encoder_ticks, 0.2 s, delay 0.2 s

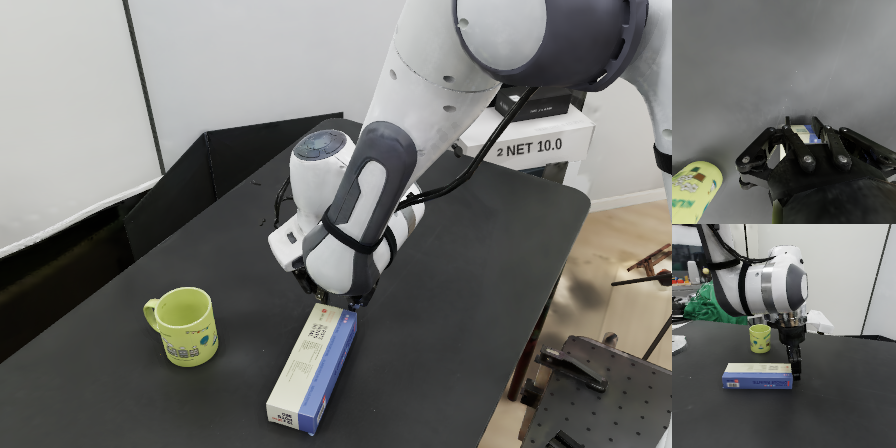R joints -15 30 -4 -130 -18 162 -105, 502 -190 35, 1 -16 -99, -97 -23 3, 42. Camera 147 381 751, 42 -66 -63, -85 -53 0
1874,2385,1997,568,1839,3892,852,42

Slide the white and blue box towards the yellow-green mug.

1947,2318,1989,461,1822,3928,977,42
